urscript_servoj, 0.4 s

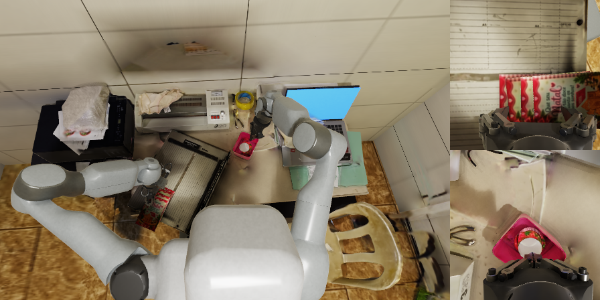R joints 47 76 -129 60 -113 -7 54, 587 -152 109, -5 20 -98, -96 -28 -1, 0. L joints 128 40 -58 -112 -17 22 48, 312 298 53, -12 6 -99, -91 40 13, 89. Camera 41 -11 1234, 40 -1 -92, -1 -100 1
servoj([0.8191, 1.3238, -2.2582, 1.0408, -1.9664, -0.1297, 0.9367]) # right
rq_move(255) # right
servoj([2.2403, 0.6921, -1.0199, -1.9603, -0.3024, 0.3877, 0.8398]) # left
rq_move(1) # left

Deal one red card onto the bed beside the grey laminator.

servoj([2.2147, 0.6905, -0.9795, -1.9820, -0.3089, 0.3870, 0.8164]) # left
rq_move(0) # left
